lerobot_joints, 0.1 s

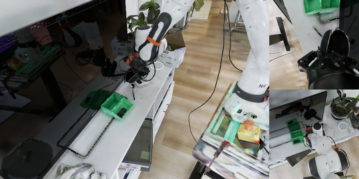R joints 9 35 -5 -121 2 162 93, 582 37 123, 7 -1 -100, 100 0 7, 13. Camera 46 781 817, 46 -59 -66, -79 -61 -1
{"j1.pos": 9.3, "j2.pos": 35.3, "j3.pos": -5.5, "j4.pos": -121.4, "j5.pos": 2.3, "j6.pos": 161.5, "j7.pos": 93.2, "grip.pos": 15}

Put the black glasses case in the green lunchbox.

{"j1.pos": 13.2, "j2.pos": 33.0, "j3.pos": -5.7, "j4.pos": -123.7, "j5.pos": 1.7, "j6.pos": 162.6, "j7.pos": 95.9, "grip.pos": 0}
